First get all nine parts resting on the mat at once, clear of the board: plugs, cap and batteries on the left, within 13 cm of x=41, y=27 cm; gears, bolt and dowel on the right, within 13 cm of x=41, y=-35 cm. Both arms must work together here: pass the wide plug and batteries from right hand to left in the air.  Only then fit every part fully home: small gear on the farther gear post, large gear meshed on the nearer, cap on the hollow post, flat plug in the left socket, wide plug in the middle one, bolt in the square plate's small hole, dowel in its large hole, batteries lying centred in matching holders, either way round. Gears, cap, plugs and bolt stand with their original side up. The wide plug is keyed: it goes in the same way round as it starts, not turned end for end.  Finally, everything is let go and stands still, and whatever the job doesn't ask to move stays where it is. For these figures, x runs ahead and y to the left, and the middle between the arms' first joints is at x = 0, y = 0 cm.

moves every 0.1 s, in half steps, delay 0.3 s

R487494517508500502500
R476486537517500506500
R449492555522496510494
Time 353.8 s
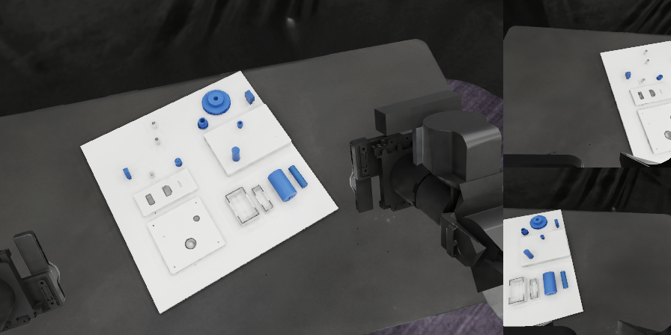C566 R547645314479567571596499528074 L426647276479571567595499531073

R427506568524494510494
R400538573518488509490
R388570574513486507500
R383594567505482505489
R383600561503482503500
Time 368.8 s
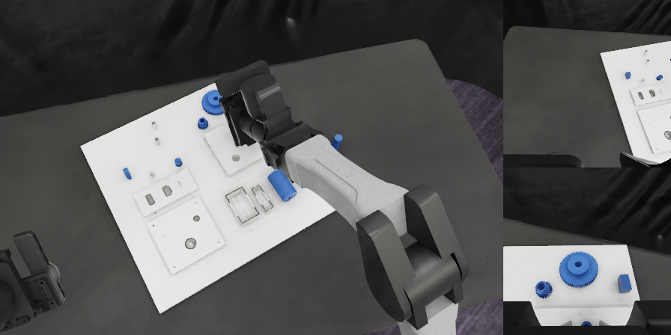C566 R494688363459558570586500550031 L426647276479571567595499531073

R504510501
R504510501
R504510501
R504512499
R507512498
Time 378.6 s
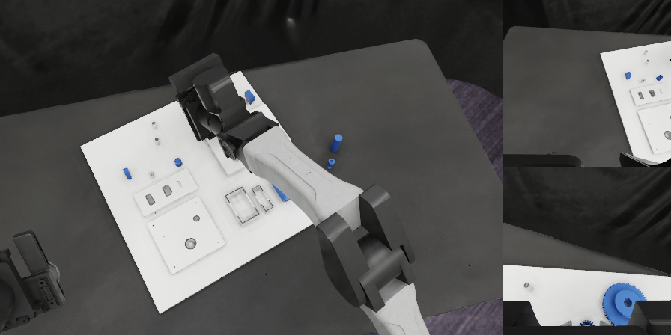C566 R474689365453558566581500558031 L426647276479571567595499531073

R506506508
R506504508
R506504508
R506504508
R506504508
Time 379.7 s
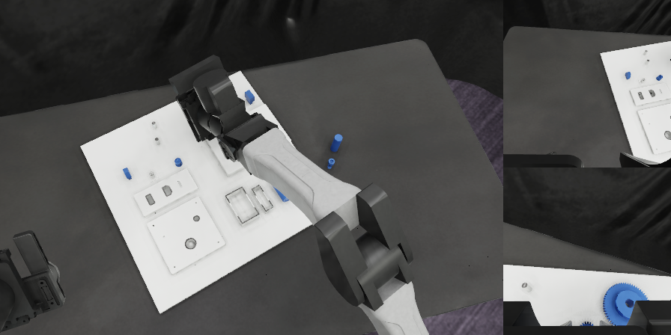C566 R474690366452557567581500558031 L426647276479571567595499531073

hold
R502502501500500500475
R502502501500500500475
R502502501500500500489
R502502499498500499495
R502500499498500499495
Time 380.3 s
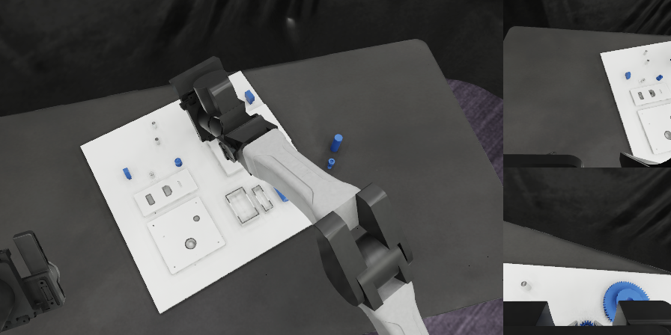C566 R474690366452557567581500558013 L426647276479571567595499531073

R502500499498500499495
R502488499
R502476499
R501458498
R501438498
R501422498
R501410498
R513392499507504506490
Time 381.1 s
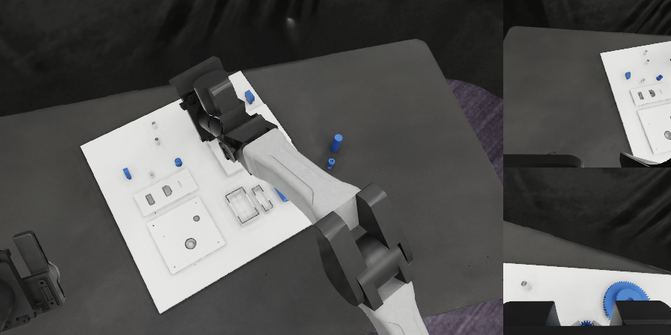C566 R474690365453558566581500558013 L426647276479571567595499531073

R525374498512508509490
R565374488517516513490
R598366480525522517490
R628382469523526516490
R636394471523528514490
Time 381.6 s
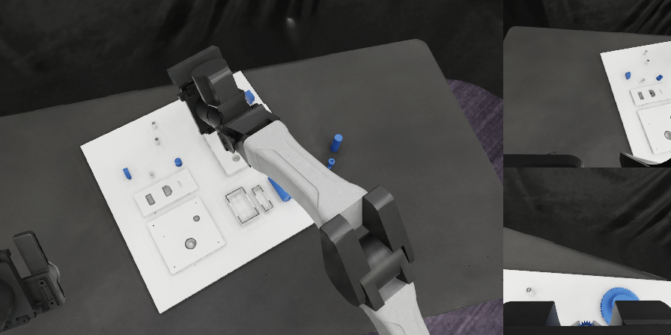C566 R477684364454559566582500557013 L426647276479571567595499531073

R637412467520528511490
R636428461516526508490
R631438456516524508490
R631442456514522508490
R631440458516522508490
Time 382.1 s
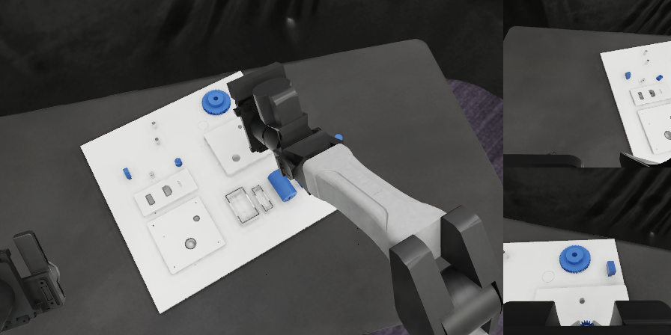C566 R506681352464560572589500545013 L426647276479571567595499531073

R628440461517520506490
R620436469523520508490
R611436477527518509490
R576454493529512508490
R546474506530508506490
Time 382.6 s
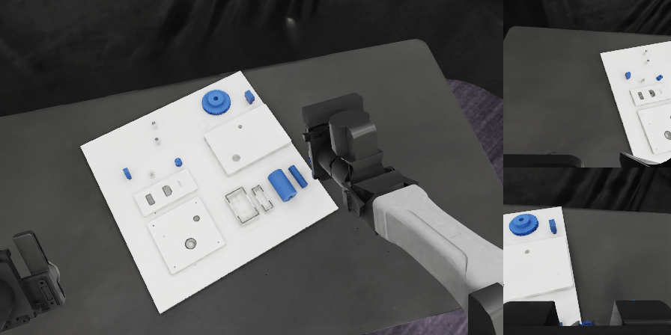C566 R537682340478561576596500528013 L426647276479571567595499531073

R513492512524500504490
R495502511518496503490
R493508513512496501490
R492522508508496500490
R494528498501496498490
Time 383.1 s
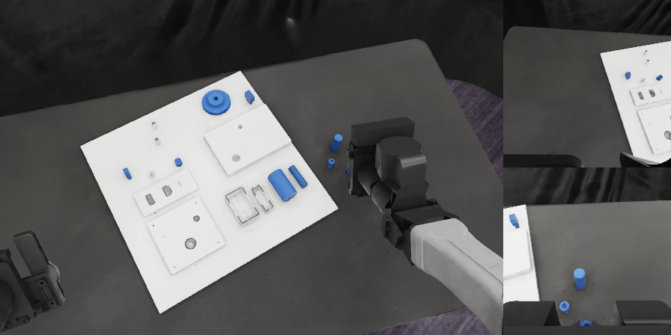C566 R549686337484556582598501519013 L426647276479571567595499531073

R496526491497496497490
R495506497
R494498498
R496498499
R496498499
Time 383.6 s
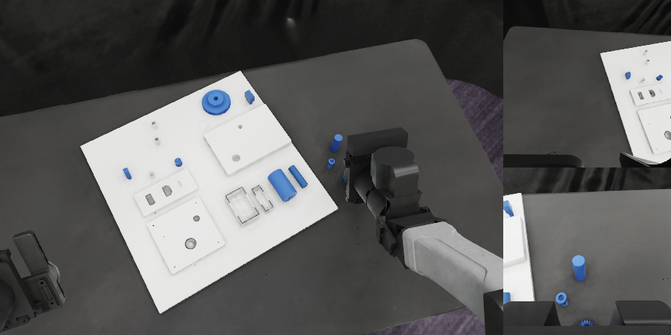C566 R549692336484557580598501519013 L426647276479571567595499531073

R497498497
R497498497
hold
hold
hold
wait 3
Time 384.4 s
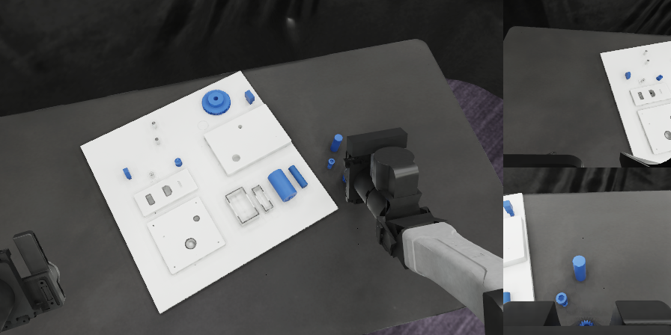C566 R549692336484557581598500520013 L426647276479571567595499531073

R499498498500500500522
R499498498500500500522
R499498498500500500520
R497494503
R497492505
R497492505
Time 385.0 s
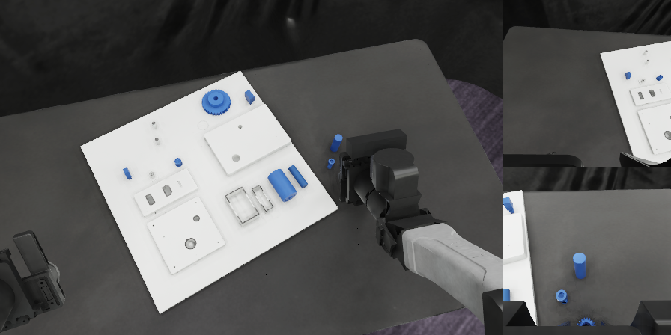C566 R550693335484558580598500520036 L426647276479571567595499531073

R497492503
R499492504
R500480506
R501468504
R503450505
R502430509
R501416513506502502500
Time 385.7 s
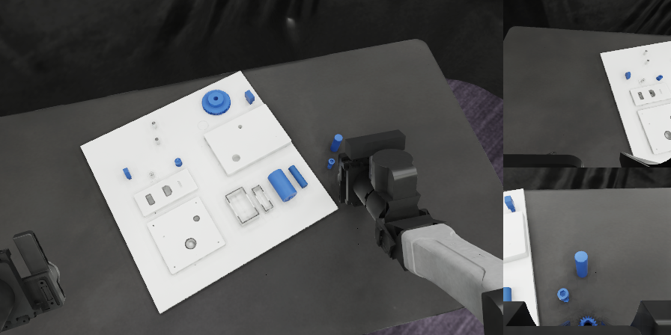C566 R549693334484559579598500520035 L426647276479571567595499531073

R503418511
R497422512
R489426512
R452440533503496503500
R417452551507492504500
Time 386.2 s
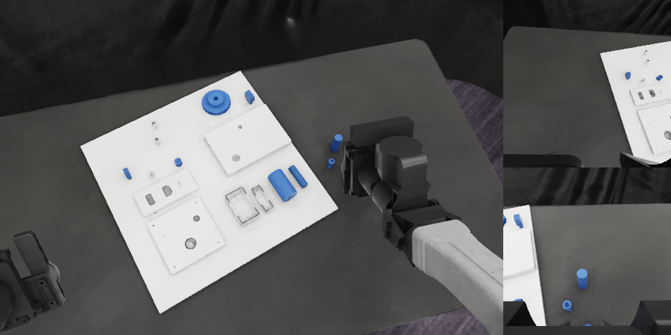C566 R548680337483557581598500520035 L426647276479571567595499531073

R388482566509486504500
R378518574503484503500
R380542570499486502504
R382540573499486502500
R380522580505486505505
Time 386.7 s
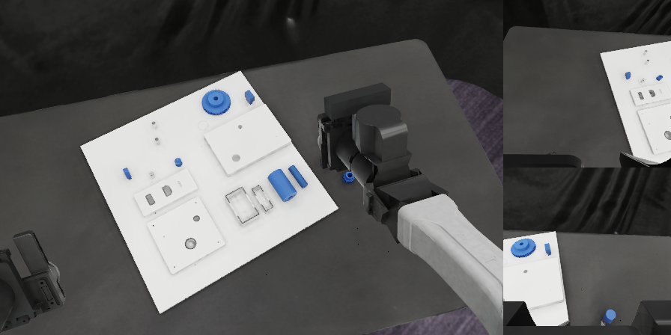C566 R528674347472554580594499534035 L426647276479571567595499531073

R376512586509486506500
R377514584509484506500
R376522579507484506500
R389530568505486505500
R405534556501486502500
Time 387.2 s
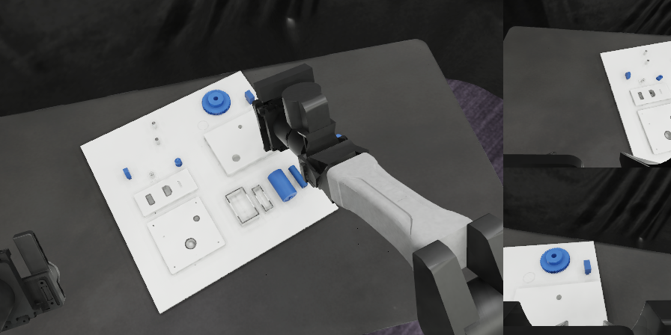C566 R505679360462552577590499545039 L426647276479571567595499531073

R435534537498490501505
R456532528496494499505
R482530514494496498500
R492528508494498498500
R498530501492498498500
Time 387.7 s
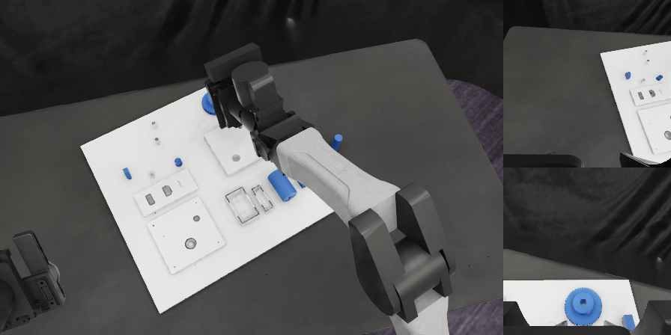C566 R486680371455546576586500551044 L426647276479571567595499531073

R499530502494498498500
R498528501494498498500
R498528501
R499526502
R501518502
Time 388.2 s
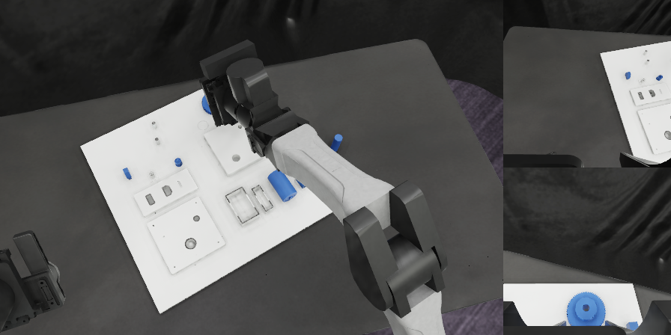C566 R485681372454547576586500552044 L426647276479571567595499531073

R502506501
R501496502
R503490505
R503490505
R501492504
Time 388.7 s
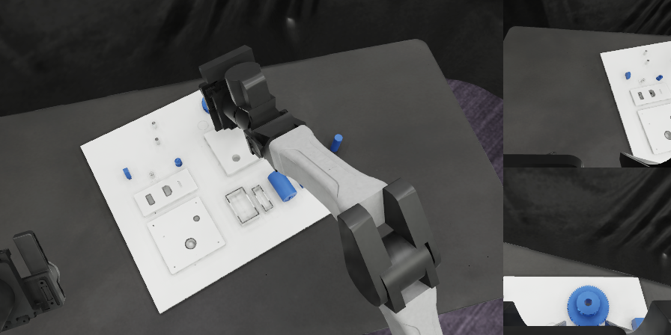C566 R485685371454550574585500553044 L426647276479571567595499531073

R501494502
R499496502
hold
hold
hold
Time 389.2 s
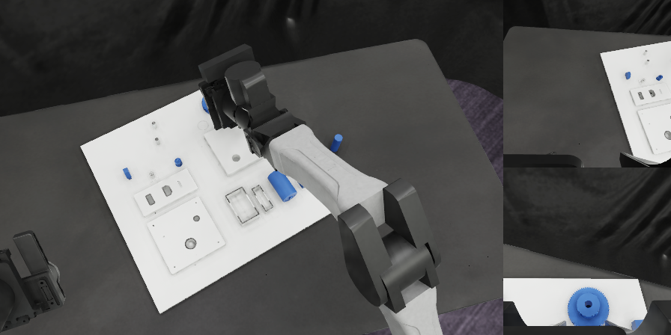C566 R485684372454549574585500553044 L426647276479571567595499531073

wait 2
R497500510
R494504521502502499500
R490510530
R490526530
R498538516493502494500
R502546509491502494500
R502546507491502494500
R502538509493502494500
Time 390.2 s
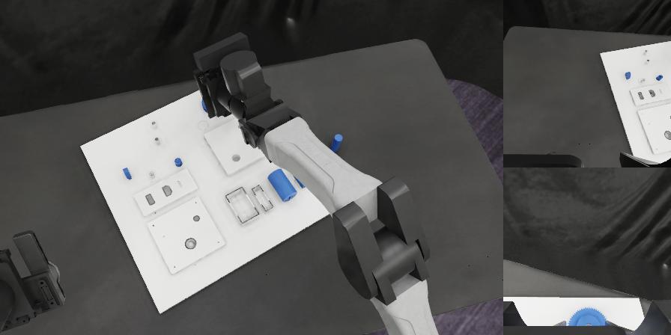C566 R481681378453544576585500553044 L426647276479571567595499531073

R502534509495502497500
R504532507
R505532505
R505534503497502497500
R509538498495502497500
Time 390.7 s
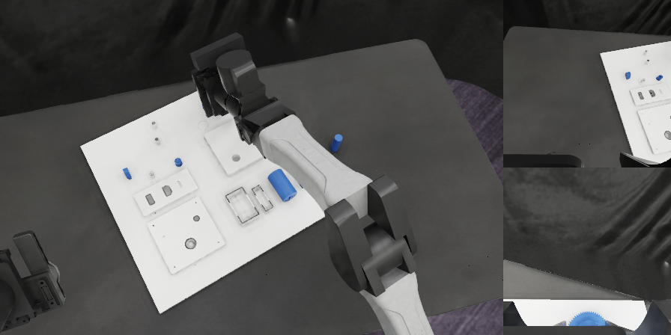C566 R480685380453546576585500553044 L426647276479571567595499531073

R509542496495502495500
R509540496495502495500
R509540496495502495500
R509540496495502495500
R509540496495502495500
R509538496495502495500
R509536496495502497500
R507528498
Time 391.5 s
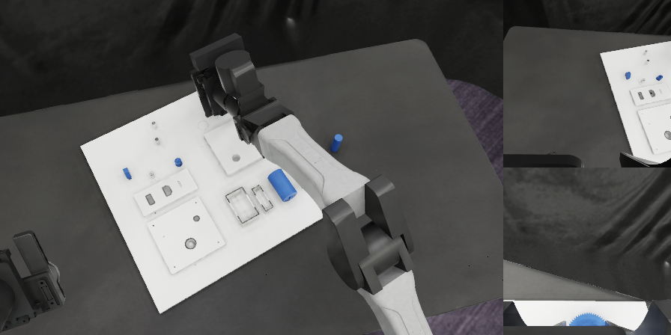C566 R480686380453546575585500553044 L426647276479571567595499531073

R506514500
R503500503
R503494503
R503494503
R503494503
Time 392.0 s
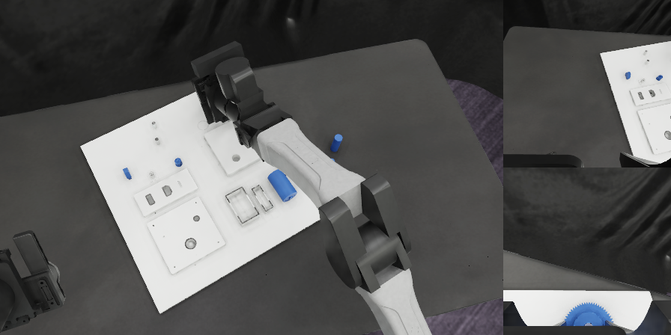C566 R481691379454549574585500553044 L426647276479571567595499531073

R504494501
R502494501
R502494501
R502494501
R502494501
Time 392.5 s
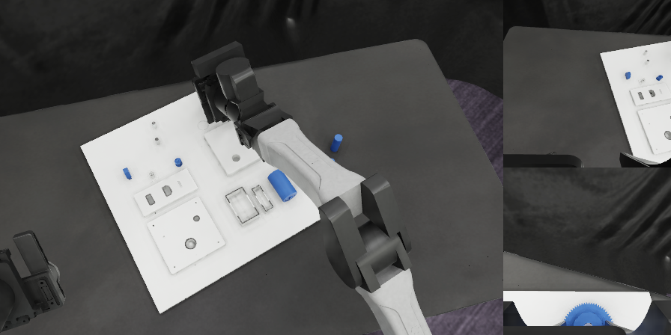C566 R481691379454549574585500552044 L426647276479571567595499531073

R502494501
R500494500500502500477
R500494500500502500476
R500496500500500500488
R499496498500500500491
R499496498500500500491
R497496497500500500491
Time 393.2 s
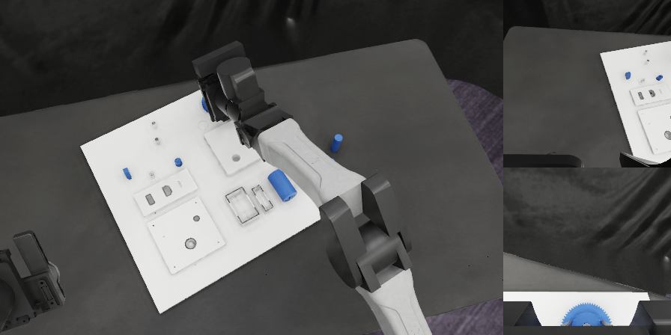C566 R481691380454548575585500552030 L426647276479571567595499531073

R497482497
R497470497
R497452495
R495434495
R501406496503502503490
R506378500509504504490
R542354498520510511490
R571334498528516518490
R610356483527522515490
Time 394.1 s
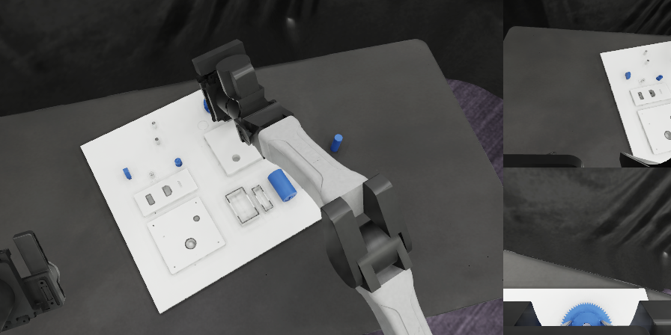C566 R483689378457553573586500551030 L426647276479571567595499531073

R633380483525526515490
R641414475520528511490
R639438466512526509490
R632448462511524507490
R626446460513522507490
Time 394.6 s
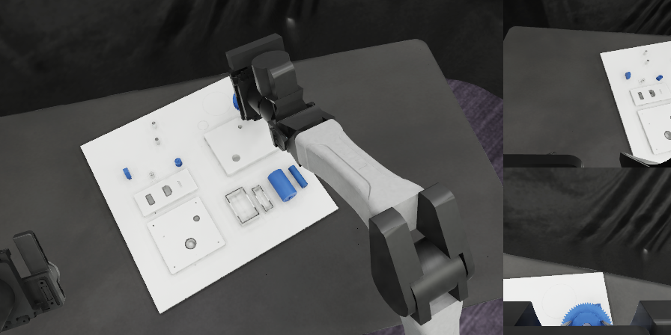C566 R505677370466550580592498540030 L426647276479571567595499531073

R626438462514520508490
R626436462516520508490
R625426473521520507490
R623422478525518508490
R601440491529516508490
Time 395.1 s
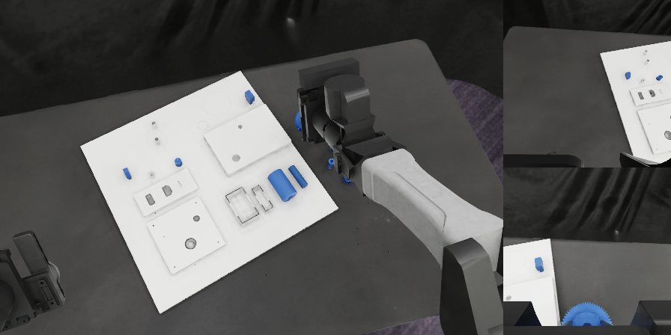C566 R539676357483554582598498522030 L426647276479571567595499531073

R581460498531510506490
R540492506528504505490
R512512511522498504490
R489512518520492503490
R486514523518492503490
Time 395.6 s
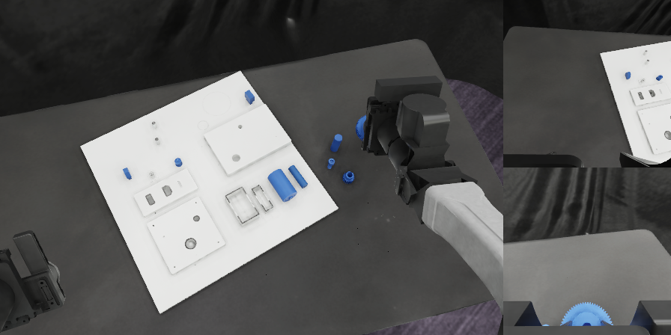C566 R561676352496549587600499505030 L426647276479571567595499531073

R484528523514492504490
R483540516510492503490
R484546512506492502490
R485544511504492501490
R486538507501492502490
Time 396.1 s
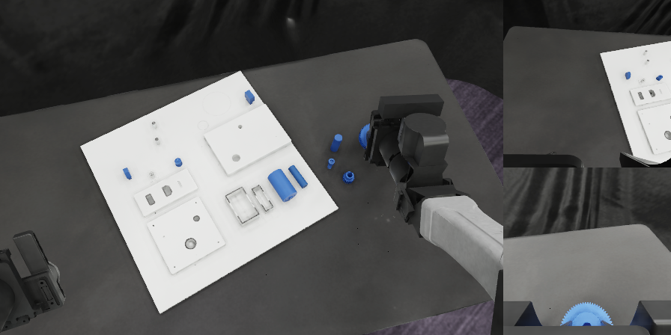C566 R562683352496546589600499505030 L426647276479571567595499531073

R487536501499492502490
R487520503501492502490
R484508506503492503490
R483498510506492502490
R483498510506492502490
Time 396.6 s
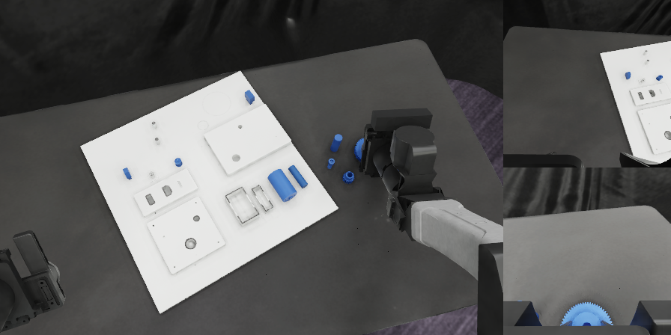C566 R562693350496551586600499505030 L426647276479571567595499531073

R485498511506492502490
R487498511506492502490
R489498510506494502490
R492498508504494501490
R495498505
R498498501
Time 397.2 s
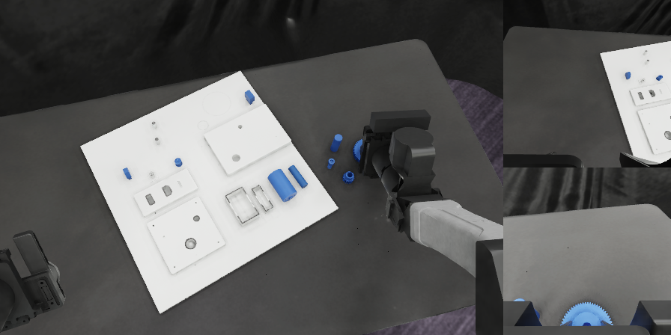C566 R561693351494549587600500507030 L426647276479571567595499531073

hold
hold
hold
R500498500500502500518 L492492523510492503500
R500498500500502500518 L484486545519484505500
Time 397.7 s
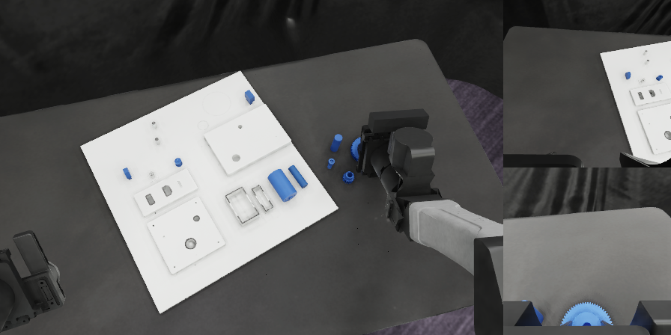C566 R560693351492548587600500509030 L426647276479571567595499531073

R502498501500502500514 L486492579527480507493
L491502605533476509493
L505534625528476505489
L513552634526476503500
R500486500 L519564635522478502487
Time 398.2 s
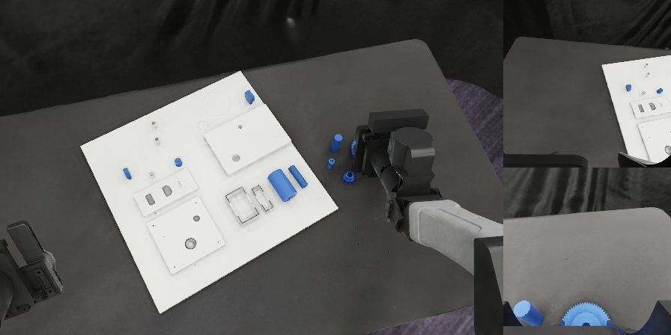C566 R560692351492548587600500509048 L426646286473562573593498536063

R500472500 L522570632520478501500
R498454499 L525572626518480503486
R498436499 L526574622516482502500
R496416501502498501500 L528568621514484504487
R493404502 L529556625515484504500
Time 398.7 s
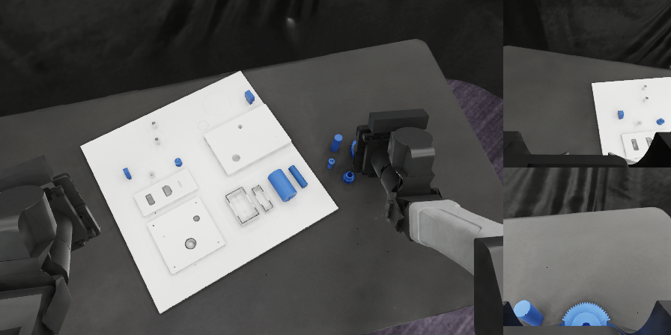C566 R560693351492549587600500509048 L432661307467559574591498542047

R476402488504490501500 L528544615515488504489
R462408470502484501500 L528542598512492503500
R424422449510472503500 L521534570506496502494
R390430436519462505500 L518530550502498501500
R372462413519458505500 L510516534
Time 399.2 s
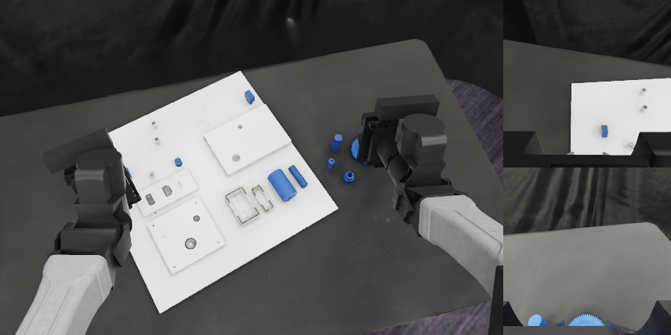C566 R559679351491546588599500510048 L440679326463559572589500545024

R370488402517458505500 L505506522
R377494402517460505500 L502504515
R380486407521460506500 L502502515
R394482423521464507500 L502502515
R407480437521470507500 L502504515
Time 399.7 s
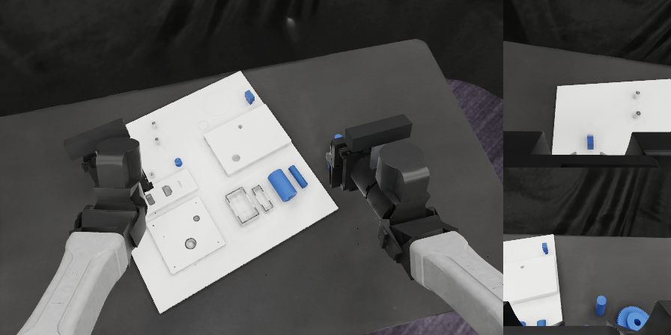C566 R534676332466540585593500536048 L442682330464559572590500545026

R448508455510480503500 L501504511
R478538465499490498500 L502506507
R498530483497496497500 L501502504
R500520492 L501498504
R497508495 L499494504
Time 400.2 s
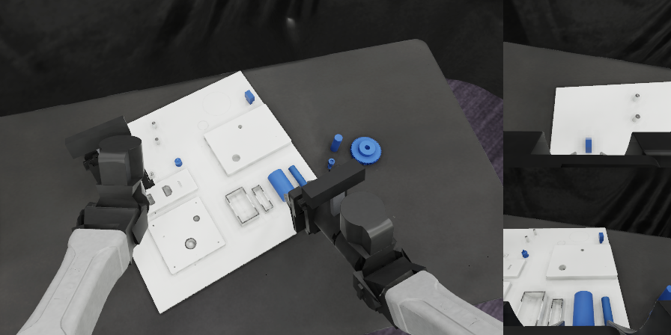C566 R521680320453536580586500551048 L442683332463559572589500546026

R497502497 L499496504
R497502495
R499504496
R499504496
R497502497
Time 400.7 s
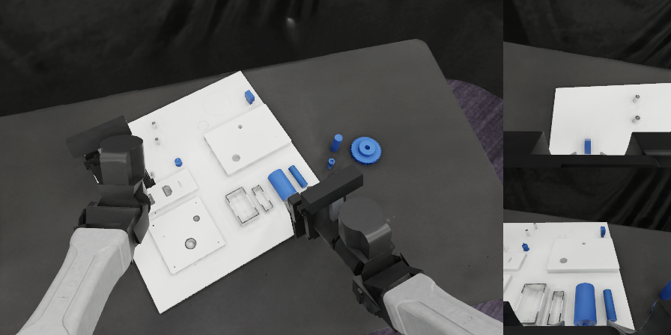C566 R522682320453537580586500551048 L442683332462558572589500546026

R497502497
R497500497
hold
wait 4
L496506509
L491510518500502500500
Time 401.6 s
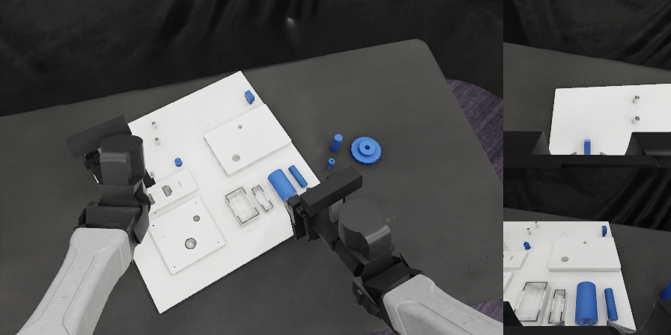C566 R521682319452537579586500552048 L442683333462558572589500546026

L485516525
L487518526502502501500
L486516521
L485514517
L488512513
L493510513
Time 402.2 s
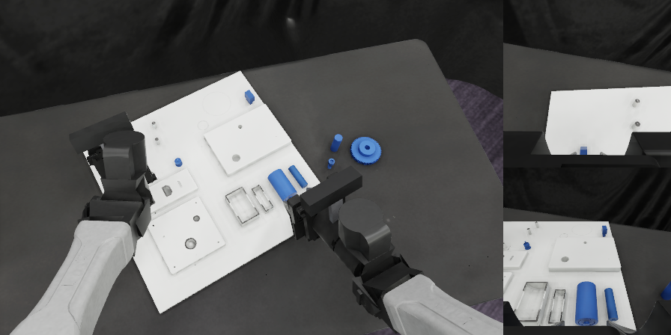C566 R521682319452537579586500552048 L441686336462558572588500547026

L496512507
L497514503500502500500
L496514499
L497514497
L497512497
